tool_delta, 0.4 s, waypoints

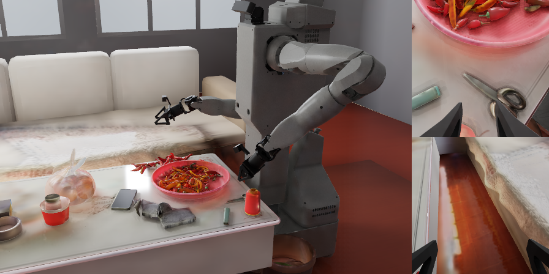R -262 702 2193, -91 42 -8, -9 0 100, 89. L 149 760 1600, -50 80 32, 53 0 85, 33. Camera 886, 0 34 94, 100 0 0

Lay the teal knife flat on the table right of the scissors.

R500500500500500500499 L491424489467501545501
